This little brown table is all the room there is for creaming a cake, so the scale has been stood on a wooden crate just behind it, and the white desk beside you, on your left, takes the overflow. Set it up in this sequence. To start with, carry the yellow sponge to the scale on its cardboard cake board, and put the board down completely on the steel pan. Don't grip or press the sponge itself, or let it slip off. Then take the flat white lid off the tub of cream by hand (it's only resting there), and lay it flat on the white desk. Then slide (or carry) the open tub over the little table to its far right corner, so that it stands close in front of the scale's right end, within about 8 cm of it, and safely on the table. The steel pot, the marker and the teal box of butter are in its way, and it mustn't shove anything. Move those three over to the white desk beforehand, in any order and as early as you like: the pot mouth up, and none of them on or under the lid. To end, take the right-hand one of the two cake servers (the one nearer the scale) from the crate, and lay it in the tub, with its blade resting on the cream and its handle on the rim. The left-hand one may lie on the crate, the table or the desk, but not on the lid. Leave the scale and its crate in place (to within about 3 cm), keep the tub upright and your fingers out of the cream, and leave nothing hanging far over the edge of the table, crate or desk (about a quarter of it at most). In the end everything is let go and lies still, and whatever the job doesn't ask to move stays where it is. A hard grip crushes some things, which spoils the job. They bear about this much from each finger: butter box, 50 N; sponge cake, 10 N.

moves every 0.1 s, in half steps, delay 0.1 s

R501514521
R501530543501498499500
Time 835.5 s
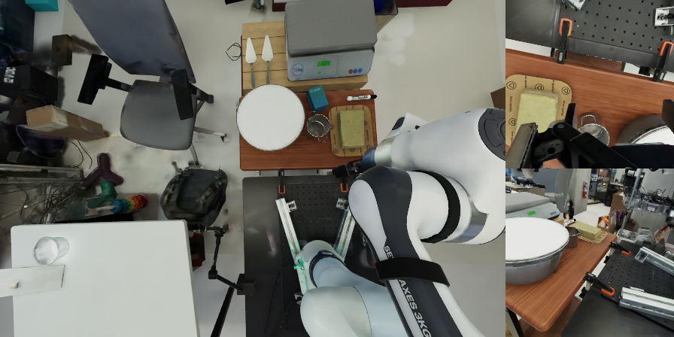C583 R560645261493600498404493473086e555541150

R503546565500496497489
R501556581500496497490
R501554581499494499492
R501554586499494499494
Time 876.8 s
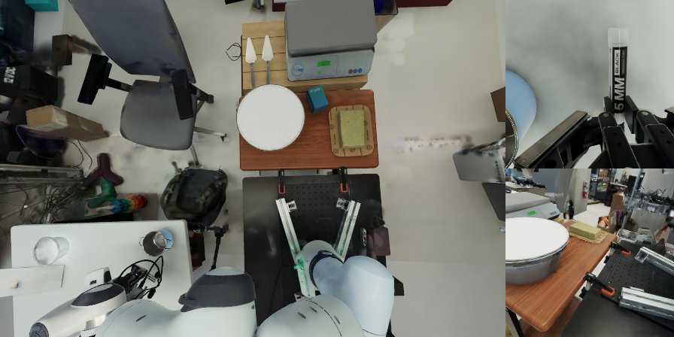C583 R374691159502600494455496411016e481578186

R494516514514502503490
R495518515514502503490
R497518514514502503490
R497518514513502502490
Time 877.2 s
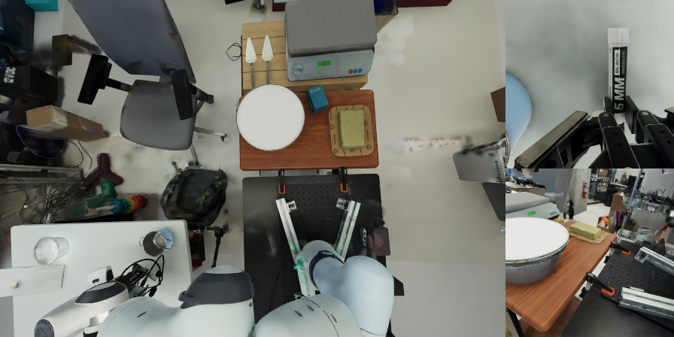C583 R373693159501600495455496411016e480579186

R498514513513502502490
R497510514513502502490
R497506514513502502490
R497502514513502502490
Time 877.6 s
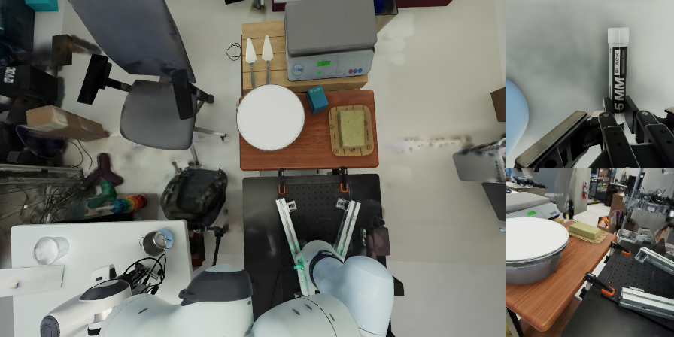C583 R373695159501600494455495411016e479580186

R497500514514502503490
R495500513514502503490
R498498510513500502522
R500496506508500500522
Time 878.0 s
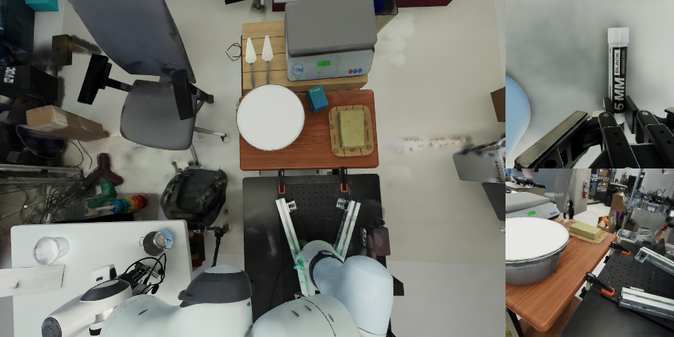C583 R373696160500600498454499411016e479580185

R501494504504500499522
R503494506501500499514
R507496507501500499505
R508496506
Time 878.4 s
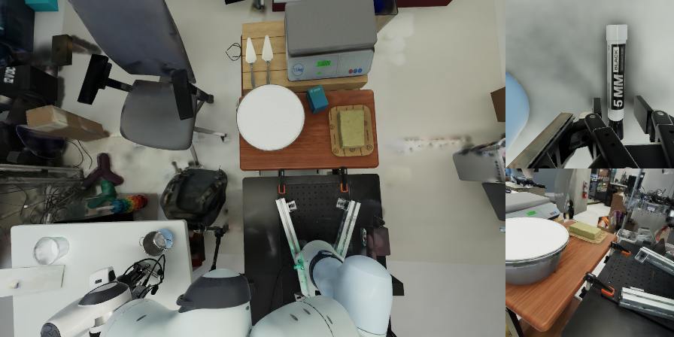C583 R372696160500600500454500411038e479580184

R508498503
R508498500
R508498500
R507498499
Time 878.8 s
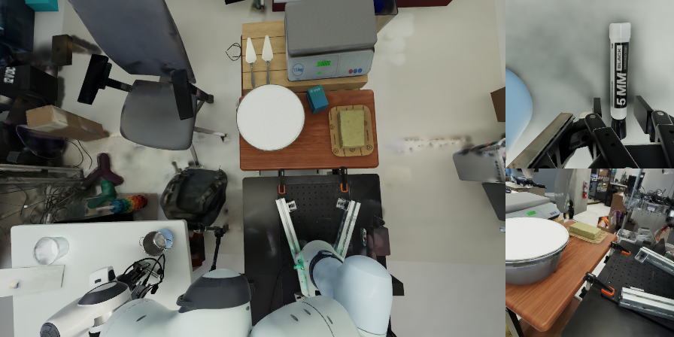C583 R372696161500600501454501411038e479580184

R506500497
R506500497
R506500497
R503500497
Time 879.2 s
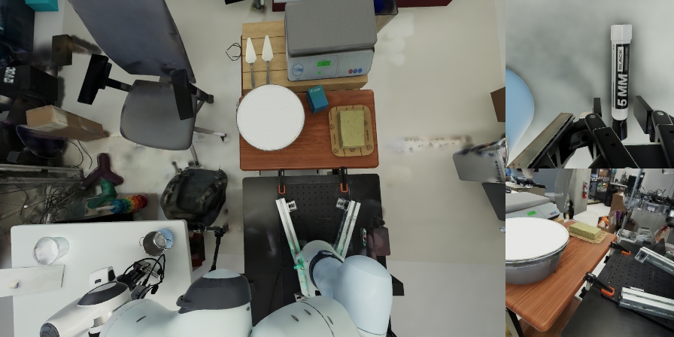C583 R373696161500600501454501411038e479580184

hold
hold
hold
R499478499
R499456499
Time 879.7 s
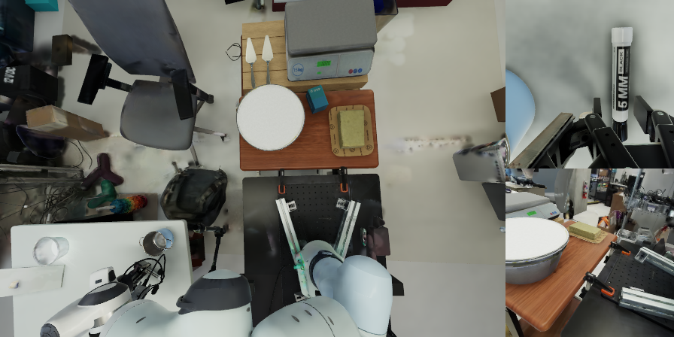C583 R373695161500600501454501411038e479579184

R506420516497502500500
R514394533497504500500
R529390563496508498500
R540394585494510497500
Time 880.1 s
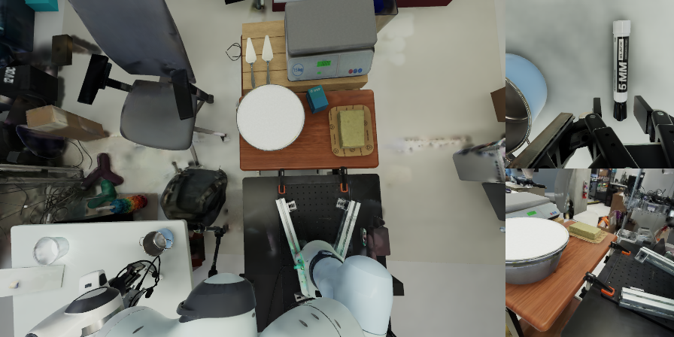C583 R373683165499600503452502412038e483573185

R550410601494510497505
R552420607493510498505
R551440597493508498508
R549454585493508498500
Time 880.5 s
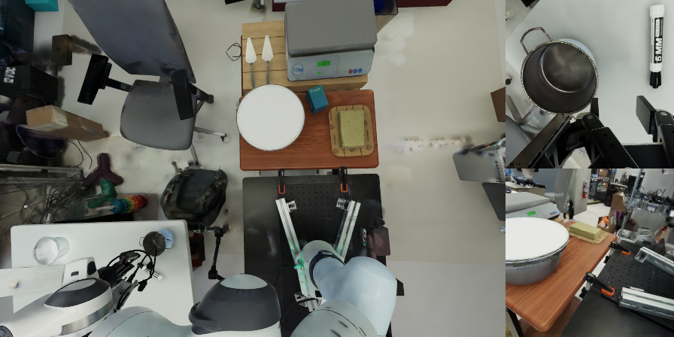C583 R378670183499600503446503416044e491564189

R542464572493506498500
R540476570493506498500
R537482572492504500500
R535486574492504500500
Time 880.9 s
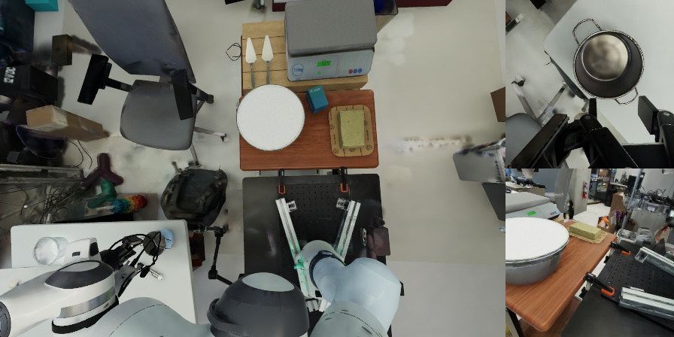C583 R384665196500600503442503418046e497559193

R532490579493504501504
R531494581493506501500
R528496580494506503500
R527496579494506503500
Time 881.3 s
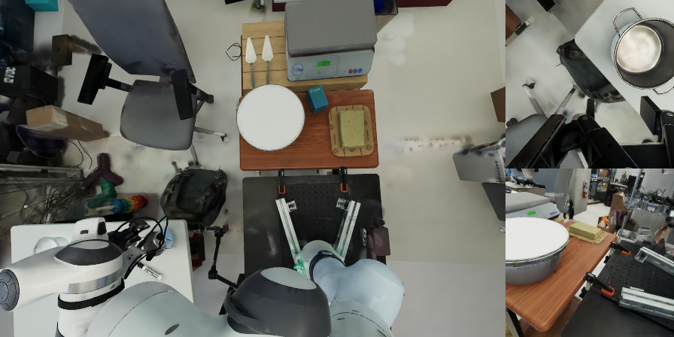C583 R390664210502600503439503421050e501557196

R525496580493504504500
R521496579493504504500
R519498580494504505505
R519498580494506505505
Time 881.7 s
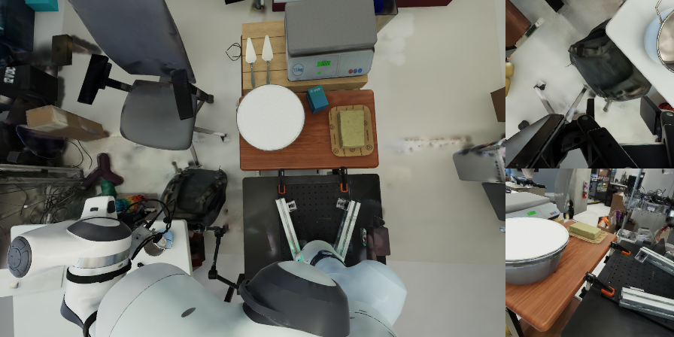C583 R396664224503600503436504424052e504556199

R519498580494506505500
R521498579493504507500
R524498579494504508500
R525498577494504508500
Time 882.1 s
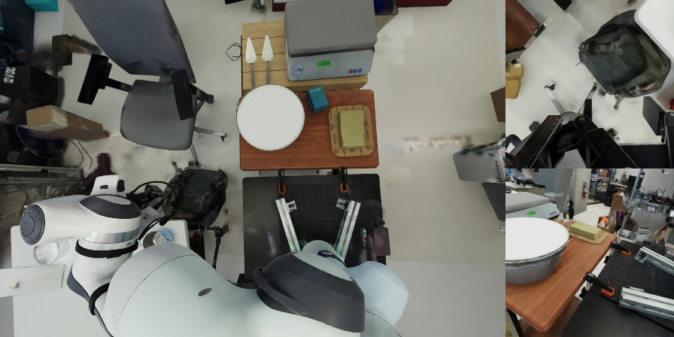C583 R401664237503600502432504426055e506556202

R529498576495506507505
R534496575495506507505
R534496572495506507500
R540496570495504507500
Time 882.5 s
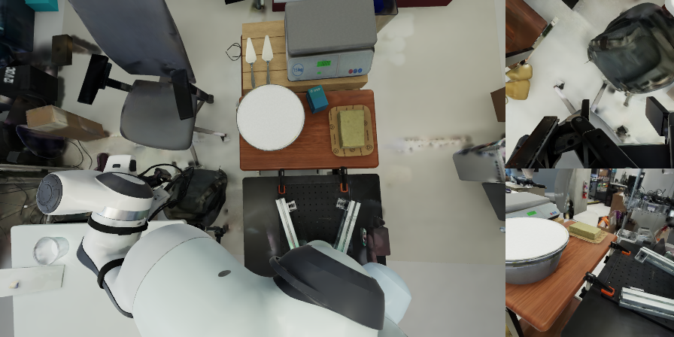C583 R408664250504600502429504430060e509555205

R544498568495504507500
R547498566495504507500
R550498563495506507505
R553498560497506508505
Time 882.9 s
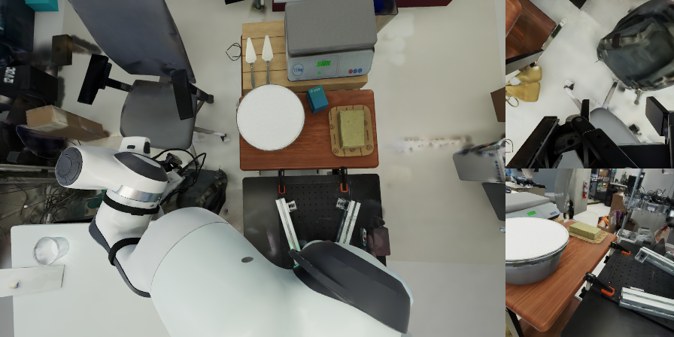C583 R417664261504600502426504433061e513554207

R554496556497506508500
R559496552497504508500
R563496551497504508500
R563496548497504508500
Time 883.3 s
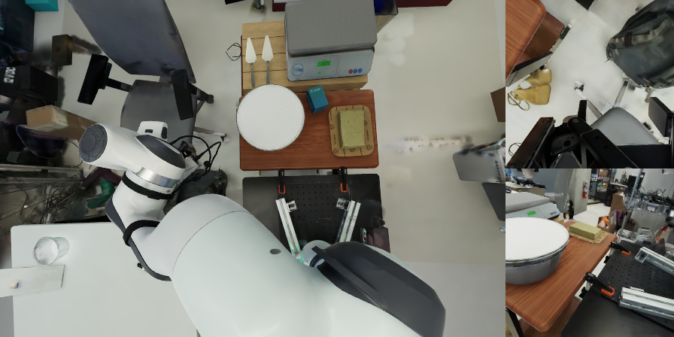C583 R428664270504600501423504436065e517552207

R566496545497504508505
R568496544497504508505
R566496542498504510500
R566496542498504510500
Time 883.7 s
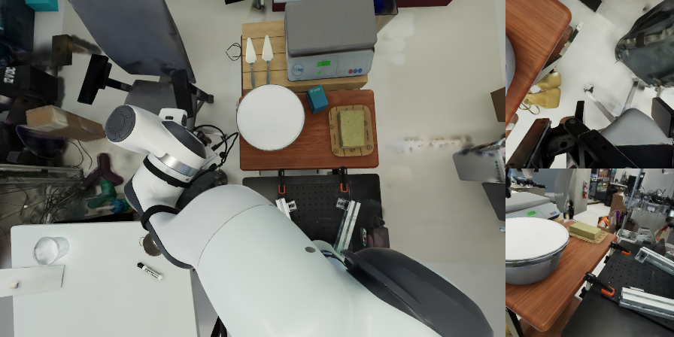C583 R441664278504600500420504440070e522550207

R568496544500504508500
R566496542500504508500
R566494542500506508500
R566494545500506508500
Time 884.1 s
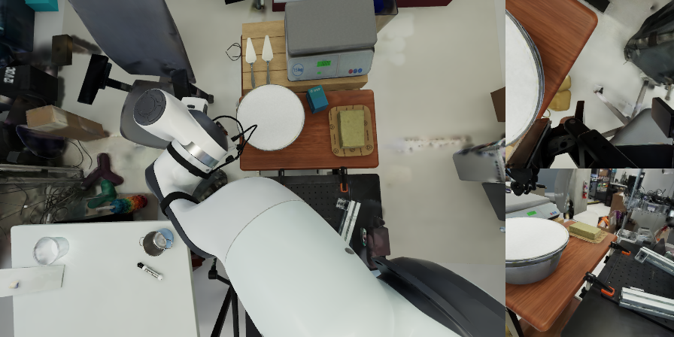C583 R454664285504600500418504443070e527548206

R566494545500504508500
R565496546500504508506
R565496546500504508506
R563496548500504508505
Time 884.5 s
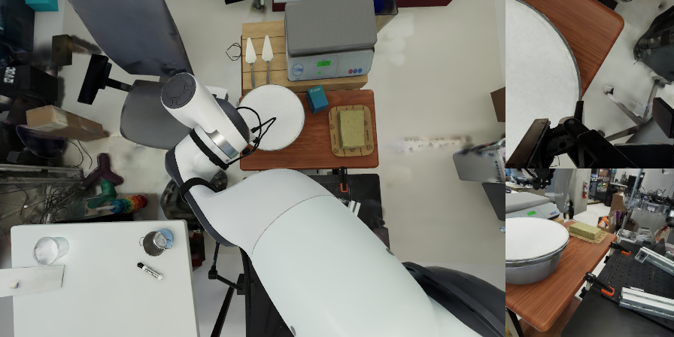C583 R467664291504600500415504447076e530546206

R562496549501504510500
R563496551501504510500
R563496551501504510500
R564496552501504510500
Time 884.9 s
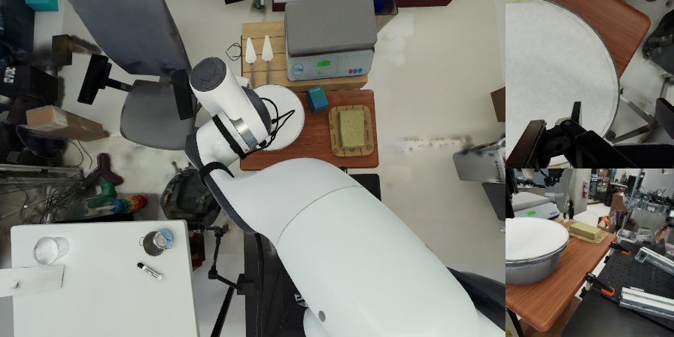C583 R480664298504600499413503451077e534546207

R563496553501504510500
R563496553502504509500
R561498555502504509506
R563500556501504507506
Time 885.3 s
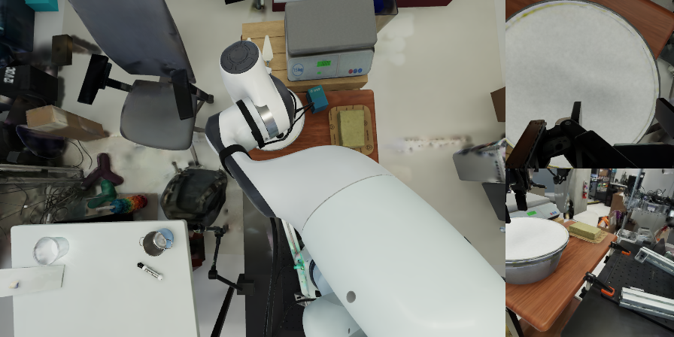C583 R493664304504600499411503455078e537546208

R561502558501502507500
R561508561502502509500
R560514565502502509500
R557520567502502509500
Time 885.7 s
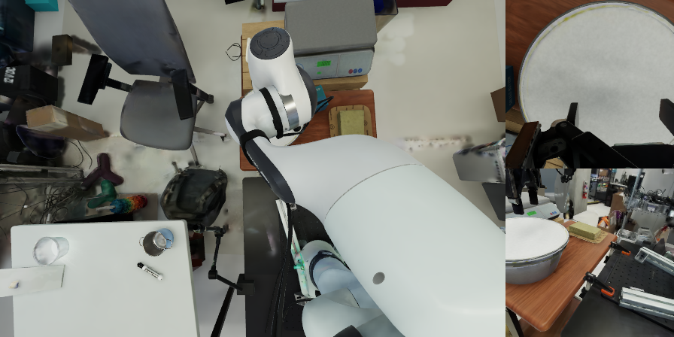C583 R506664310503600499409503458083e539546209

R557528570501502507500
R556532573501502507500
R555536577503502506500
R555538580503502506500
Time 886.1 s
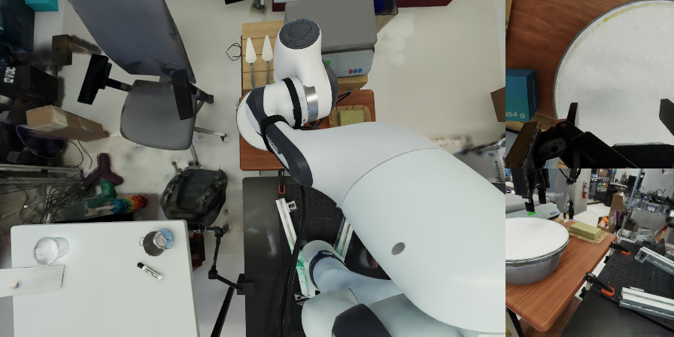C583 R518668315503600499408502461083e541547213

R556540582504502507500
R556540582504500507500
R559542582504500507500
R559542582503500506500
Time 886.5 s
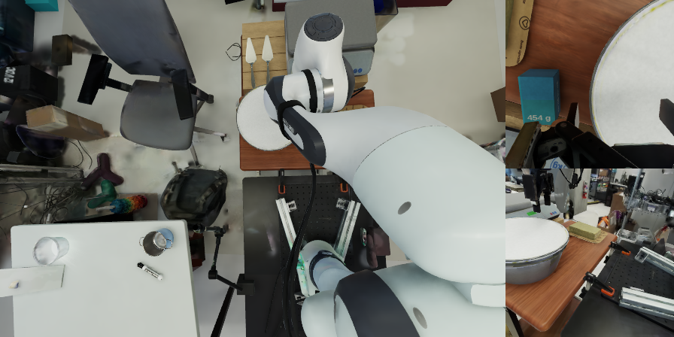C583 R530672321503600499407502464083e543550218

R559542582503502506500
R559544582503502506500
R555542580503500506500
R546538577503500506500
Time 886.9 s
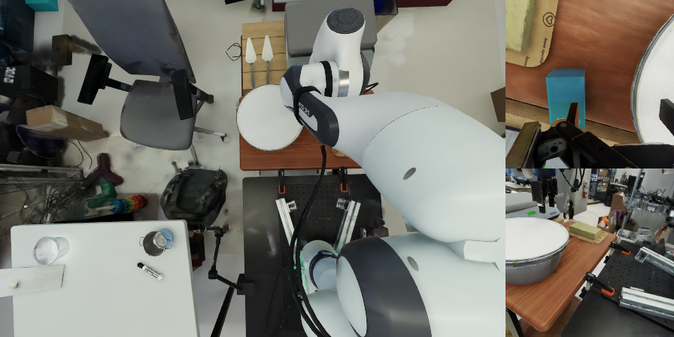C583 R541677328503600498406502466083e545554224

R537534569505498506500
R520526560505498506500
R512524554504498504500
R509520551504498504500
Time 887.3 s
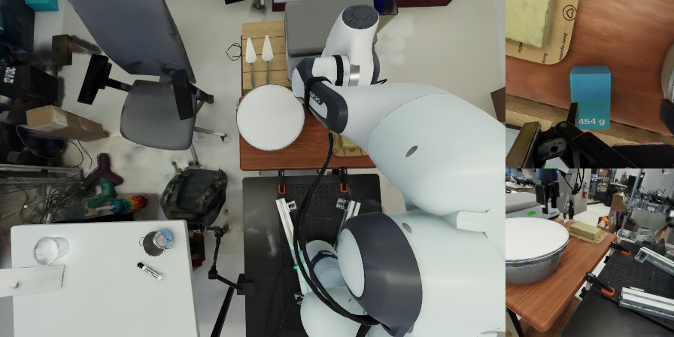C583 R548680332502600498405502468083e547557228

R508520550504496504500
R508518547503496506500
R508518544503496506500
R510518543503498506500
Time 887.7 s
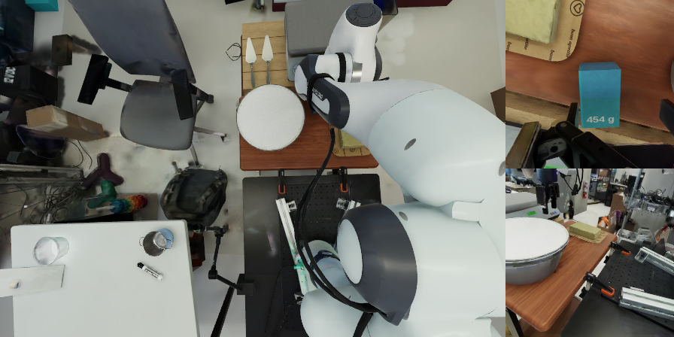C583 R550681334503600499405502468083e548559230

R508518541503498506500
R506518538503498506500
R500516535503496506500
R496514534503496506500
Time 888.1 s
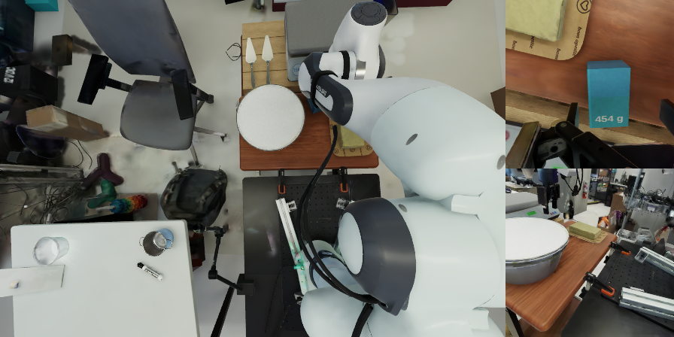C583 R553682336502600499405502469083e548560231

R492512532503496506500
R492510532503496506500
R490510531503496506500
R490510531501496504500
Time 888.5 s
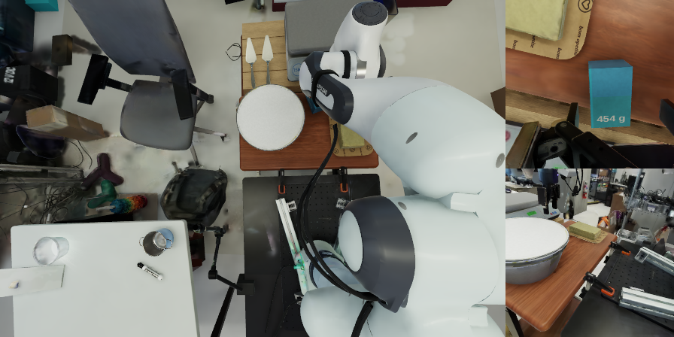C583 R553683336501600499405501469083e549561232

R493510528
R496508520
R498504510
hold
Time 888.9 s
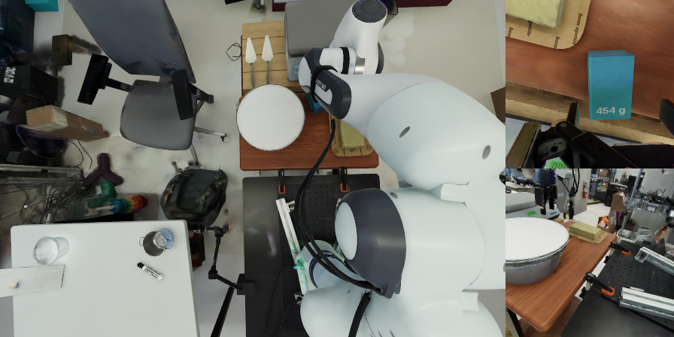C583 R552684340500600500405500467083e548563234

R500496497
R500494494
R500496494
R500498494
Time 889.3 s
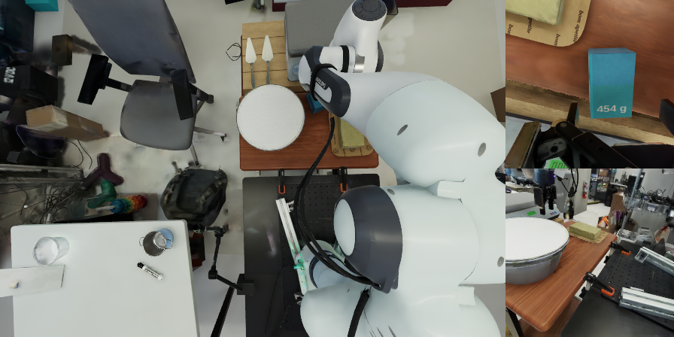C583 R552684340500600499405500467083e548564235

R500498494
R499498496
R499498496
R499498496
R499498496
R499520496
R500542494
R499564496
R500578500
R500580506
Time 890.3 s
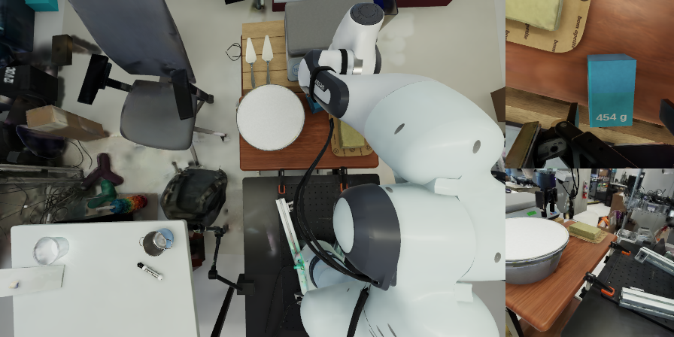C583 R552689338500600497405499468083e548565236

R498572510
R498556510
R497544511506500500500
R497536514506502500500
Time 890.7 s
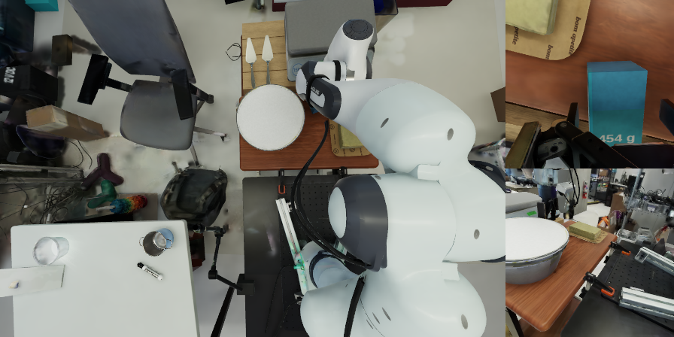C583 R552698338501600497405500468083e548569239

R495532513506502500500
R497530511
R497530511
R497530511
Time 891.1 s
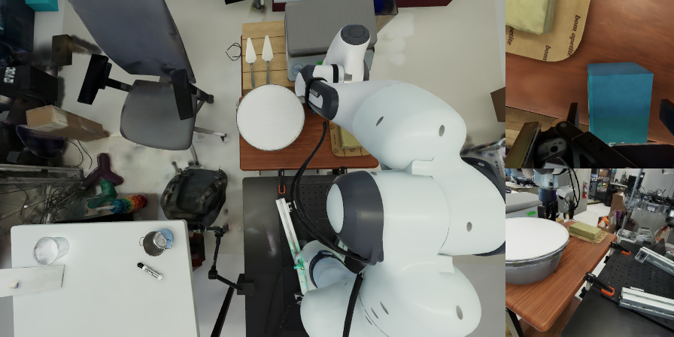C583 R552701338501600498405500468083e548570240

R497526511
R495524513
R495520513
R495516513
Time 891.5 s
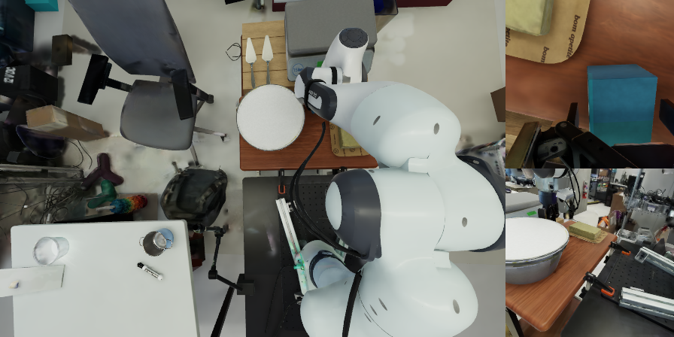C583 R553703338501600498405500468083e548571241

R495514513
R495514513
R497512511504500502460
R497510508503500500460
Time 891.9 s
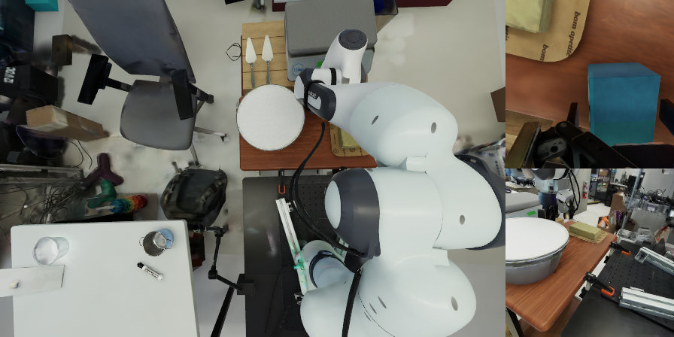C583 R552704339501600499405500468080e548572241

R497504506501500501460
R496500504501500501460
R497498503501500501460
R497498503501500501460
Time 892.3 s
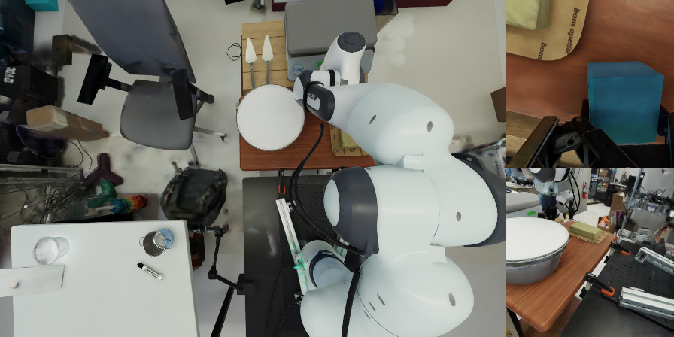C583 R552705339501600500405500468060e548572241

R497498503501500501460
hold
hold
hold
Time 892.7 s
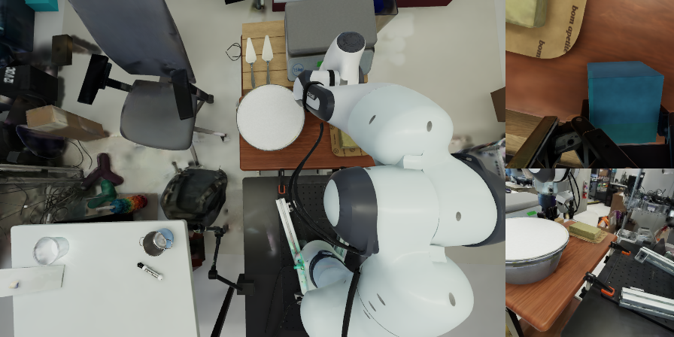C583 R552705339500600500405500468060e548572242

hold
hold
hold
hold
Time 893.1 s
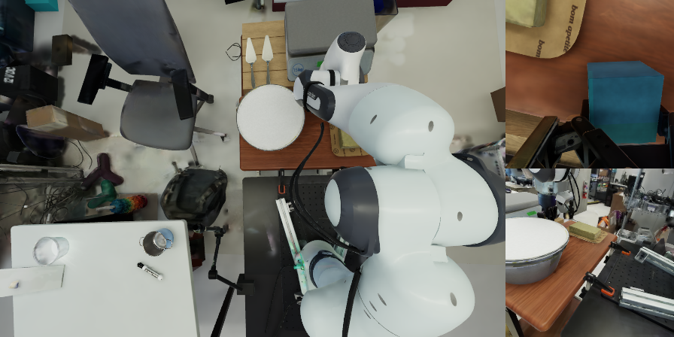C583 R552705339500600500405500468060e548572241

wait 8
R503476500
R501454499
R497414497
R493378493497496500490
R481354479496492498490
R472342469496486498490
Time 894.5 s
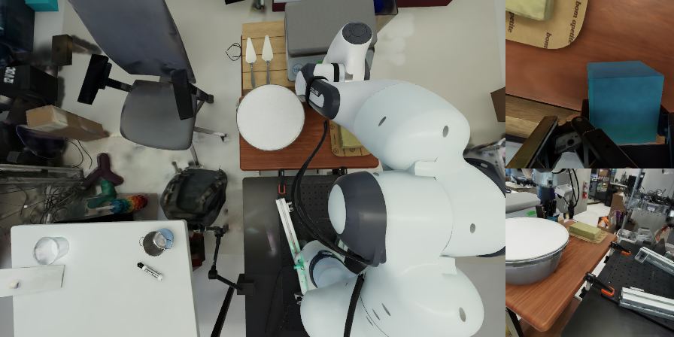C583 R551693341499600502405500468060e548567237

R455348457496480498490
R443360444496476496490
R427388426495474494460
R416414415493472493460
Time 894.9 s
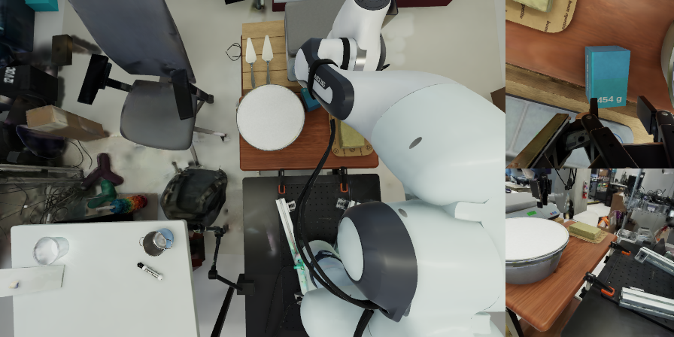C583 R543670339497600503409498459038e547558228

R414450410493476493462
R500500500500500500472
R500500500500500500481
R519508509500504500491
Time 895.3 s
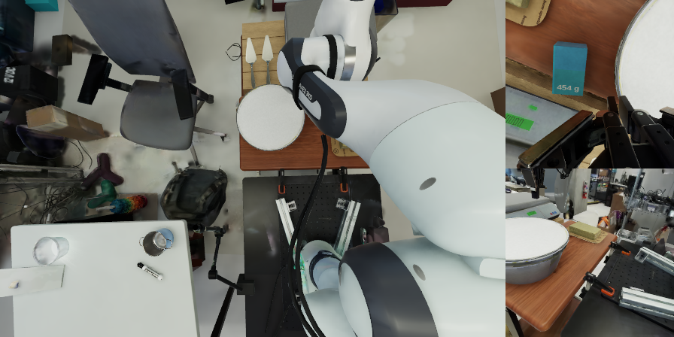C583 R534663335496600503412498453000e545553222

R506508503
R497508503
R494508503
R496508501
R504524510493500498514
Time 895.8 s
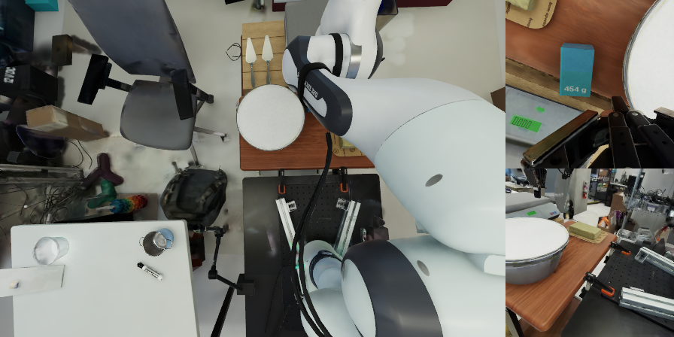C583 R535664335496600503411498454000e546553223

R512540519485502498513
R524562529476506498535
R535578538469508496525
R538572538472510496523
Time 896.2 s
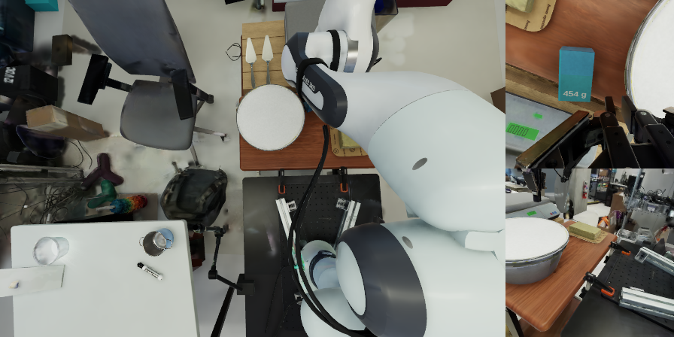C583 R536670336497600495411495455022e546558229

R538570541473510495539
R534560540475510496530
R530550535478510496521
R526540531480510496512
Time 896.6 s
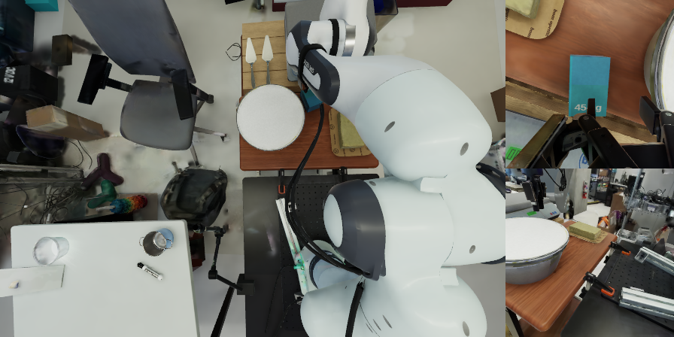C583 R541680341497599483410491458058e546570239

R522530526483508496500
R519524521486508497514
R518520516487508495514
R518518513487508495511
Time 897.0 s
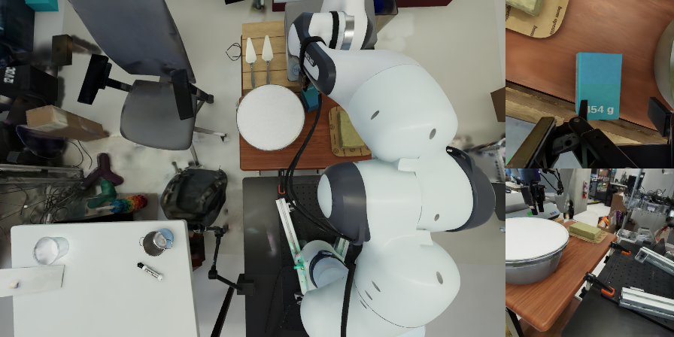C583 R543684344497597477409488460073e547579245

R518516511490508495500
R518516511490508495500
R519516509490508495500
R518512508490508495500
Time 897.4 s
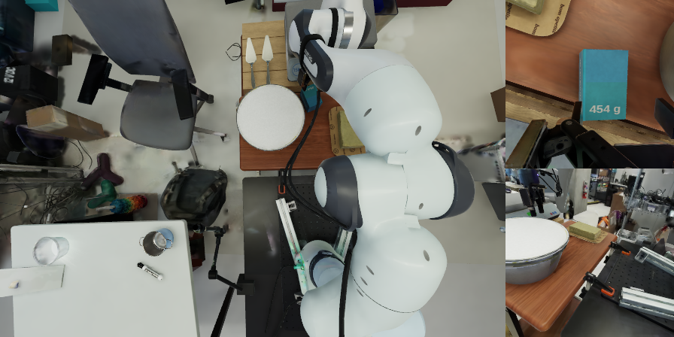C583 R544687345498596474409487461075e547584248

R515508505493508495500
R513504502494506497500
R513500499496506496500
R511496498496506496500
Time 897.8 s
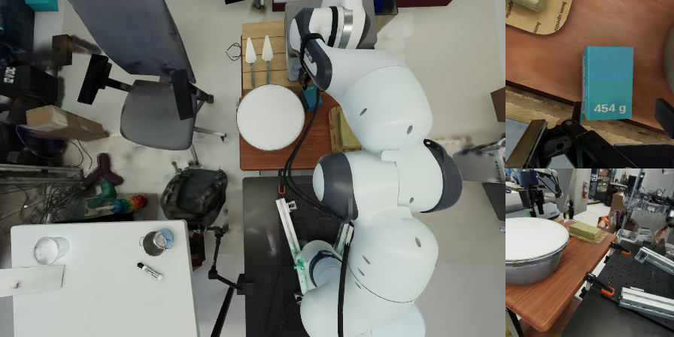C583 R544688347498596473408487462075e547588250

R512496495496506496500
R510498496496504496500
R506500497
R504502499
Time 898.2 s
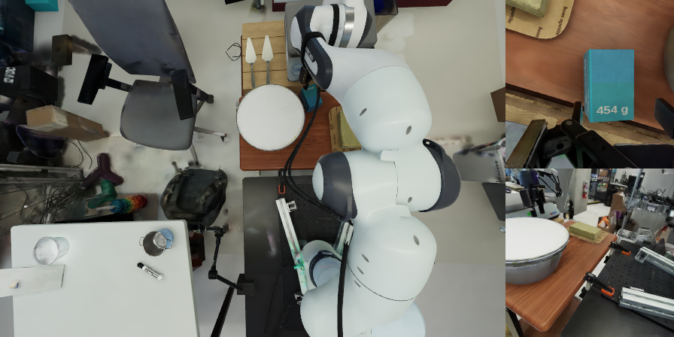C583 R545688346498596471407487464075e547589250

hold
hold
hold
hold
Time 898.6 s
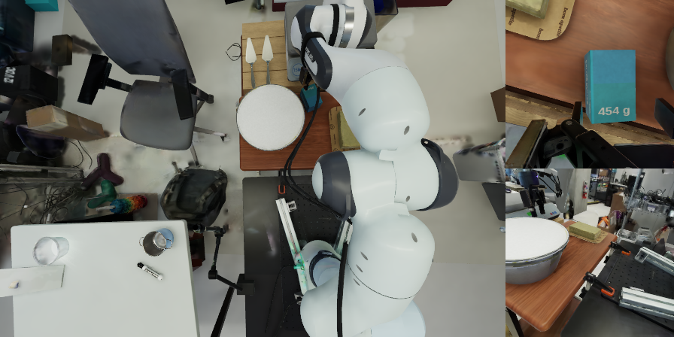C583 R545688346498596471407488465075e547589250

hold
R500512497503500494500
R500528494505502490500
R502546490505502487500
R503560486506500489500
R506550486505500490500
